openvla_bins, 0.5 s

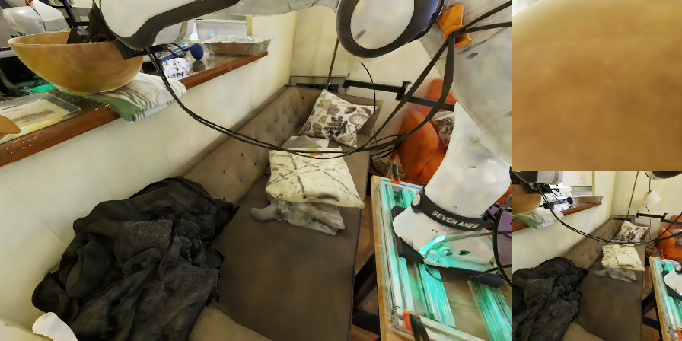R -441 -307 550, -77 31 56, -31 59 -75, 72. Camera 802, 2 -78 -63

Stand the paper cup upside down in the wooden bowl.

128 128 129 128 128 129 209
